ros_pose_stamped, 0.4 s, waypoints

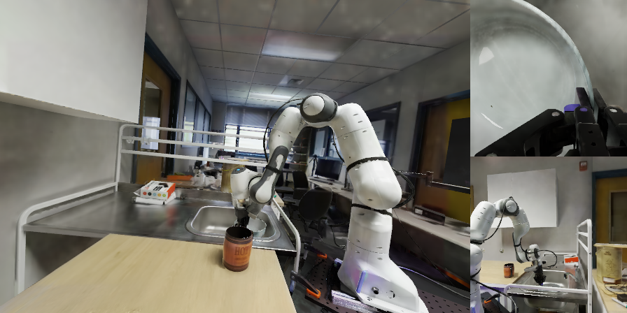R 488 -35 -50, -2 -28 -96, -6 96 -28, 7. Camera 90 731 383, 54 -84 -5, -83 -54 9
pose: {position: {x: 0.4882, y: -0.0345, z: -0.0495}, orientation: {x: 0.029, y: -0.989, z: 0.142, w: 0.012}}
gripper: {position: 0.0069}

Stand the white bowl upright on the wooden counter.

pose: {position: {x: 0.5001, y: 0.0219, z: 0.0761}, orientation: {x: 0.037, y: -0.992, z: 0.118, w: -0.010}}
gripper: {position: 0.0003}
